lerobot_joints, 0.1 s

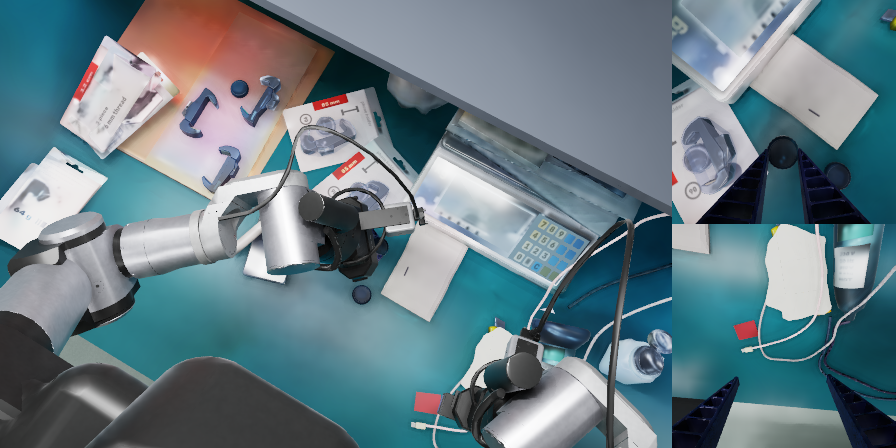R joints -60 -82 65 -133 -79 77 -31, 235 -251 139, 0 0 -100, 16 -99 0, 89. L joints -36 24 -37 -100 34 74 89, 400 5 56, 32 -39 -87, -78 -63 -1, 30. Camera 166 -53 1092, 22 12 -97, 50 -87 0
{"right_j1.pos": -59.9, "right_j2.pos": -82.1, "right_j3.pos": 65.3, "right_j4.pos": -133.4, "right_j5.pos": -78.6, "right_j6.pos": 76.8, "right_j7.pos": -30.9, "right_grip.pos": 86, "left_j1.pos": -35.7, "left_j2.pos": 24.2, "left_j3.pos": -37.4, "left_j4.pos": -99.7, "left_j5.pos": 33.7, "left_j6.pos": 74.4, "left_j7.pos": 89.0, "left_grip.pos": 29}

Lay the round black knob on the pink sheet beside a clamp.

{"right_j1.pos": -59.9, "right_j2.pos": -82.1, "right_j3.pos": 65.3, "right_j4.pos": -133.4, "right_j5.pos": -78.6, "right_j6.pos": 76.8, "right_j7.pos": -30.9, "right_grip.pos": 87, "left_j1.pos": -35.6, "left_j2.pos": 25.2, "left_j3.pos": -36.9, "left_j4.pos": -100.8, "left_j5.pos": 34.2, "left_j6.pos": 75.2, "left_j7.pos": 87.8, "left_grip.pos": 0}
